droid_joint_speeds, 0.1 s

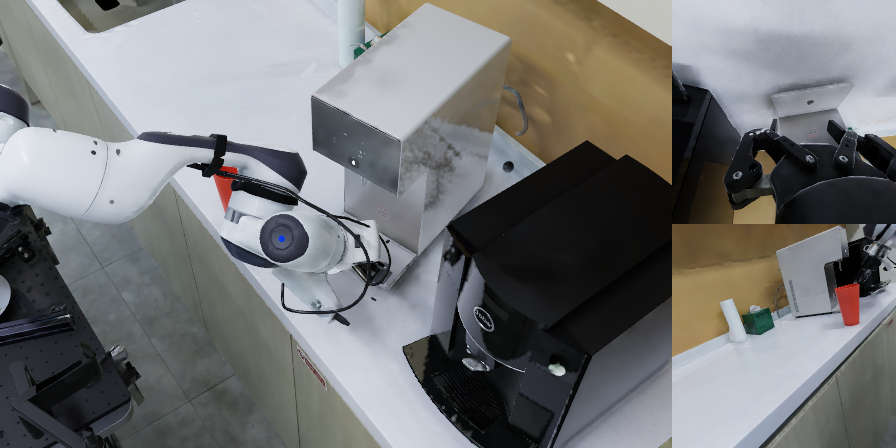R joints -79 44 44 -96 16 146 -69, 619 -440 91, 61 22 -76, -18 97 14, 84. Camera 79 -1126 1193, 37 53 -76, 82 -57 0

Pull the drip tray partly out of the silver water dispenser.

[0.23, 0.39, -0.08, 0.54, -0.12, -0.24, -0.05, 0.00]
